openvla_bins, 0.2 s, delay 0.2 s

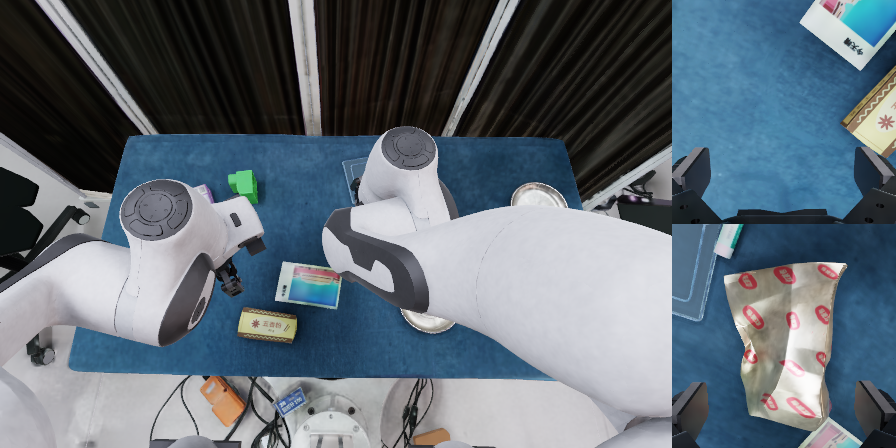R 72 -6 793, -6 28 96, 48 85 -21, 85. L -204 67 703, -7 25 97, 48 86 -19, 85. Camera 861, 0 -37 -93

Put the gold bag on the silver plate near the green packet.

128 131 141 124 130 126 254 128 128 128 128 128 128 255
